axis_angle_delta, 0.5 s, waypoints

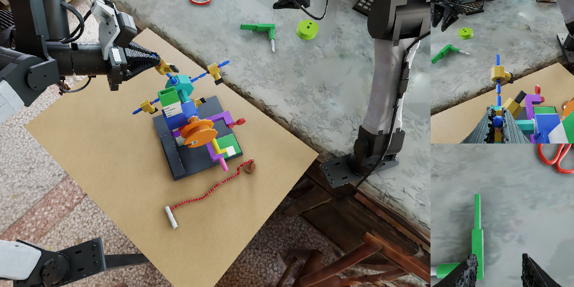R 528 -372 110, 37 65 -67, 92 -34 17, 36. L 290 30 280, 2 -92 -40, -100 -3 1, 8. Camera -83 15 709, 36 -10 -93, -32 -95 -2

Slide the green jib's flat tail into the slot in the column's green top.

right position: -1.3 0.5 -5.6; rotation: 0.75 0.34 0.56 9.6; gripper: 3.5
left position: 0.3 -5.1 1.2; rotation: 1.00 -0.01 0.00 15.4; gripper: 0.5
